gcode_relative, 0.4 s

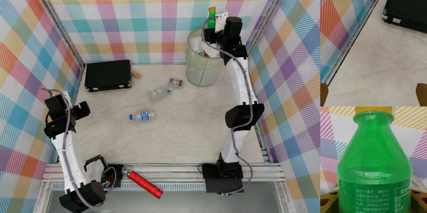R 586 -252 419, 96 12 -26, 17 -97 15, 58. L 235 415 253, 65 30 -70, 42 -91 0, 92. Camera -159 -1 970, 50 1 -87, 0 -100 -2

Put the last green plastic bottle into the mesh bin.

T1 G91 G1 X32.4 Y-24.3 Z-39.8 A0.7 B1.6 C-3.0 S36.0
T2 G91 G1 X0.0 Y0.0 Z0.0 A0.0 B0.0 C0.0 S92.2
